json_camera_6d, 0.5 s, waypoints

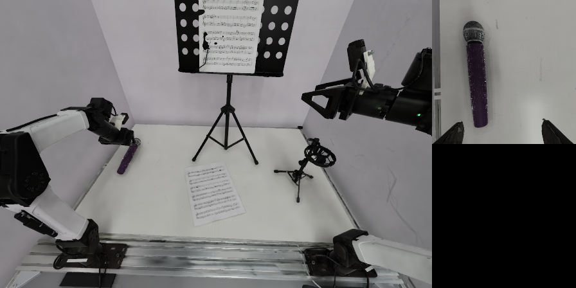R 247 -128 428, -68 -37 63, -73 40 -55, 79. L -401 -8 756, 4 32 95, 100 7 -6, 75. Camera 665, 1 -76 -65
{"right": {"position": [0.247, -0.128, 0.428], "rotation": [0.055, 0.837, 0.544, -0.731, 0.404, -0.550], "gripper": 0.079}, "left": {"position": [-0.401, -0.008, 0.756], "rotation": [0.085, -0.944, 0.318, 0.996, 0.069, -0.062], "gripper": 0.075}}

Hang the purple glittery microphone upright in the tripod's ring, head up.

{"right": {"position": [0.251, -0.123, 0.422], "rotation": [0.082, 0.837, 0.541, -0.724, 0.422, -0.545], "gripper": 0.080}, "left": {"position": [-0.446, 0.021, 0.814], "rotation": [0.040, -0.880, 0.473, 0.999, 0.037, -0.015], "gripper": 0.080}}
